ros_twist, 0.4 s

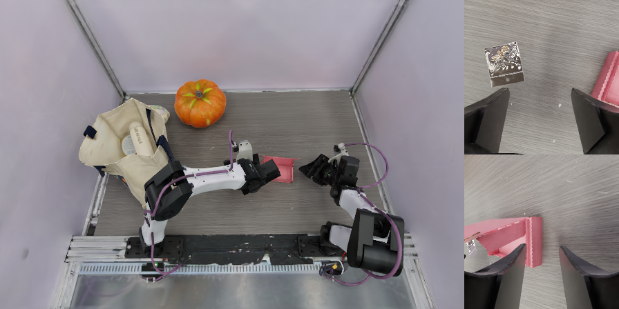R 278 -267 57, 77 34 -54, -9 -78 -62, 40. L 259 -6 75, 71 20 -67, 24 -97 -3, 76. Camera -168 12 962, 50 1 -87, -1 -100 -2

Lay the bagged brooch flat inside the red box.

right_twist: {linear: {x: 0.000, y: 0.000, z: 0.000}, angular: {x: 0.00, y: 0.00, z: 0.00}}
right_gripper: {position: 0.040}
left_twist: {linear: {x: 0.012, y: 0.051, z: -0.020}, angular: {x: 0.02, y: -0.05, z: 0.15}}
left_gripper: {position: 0.076}
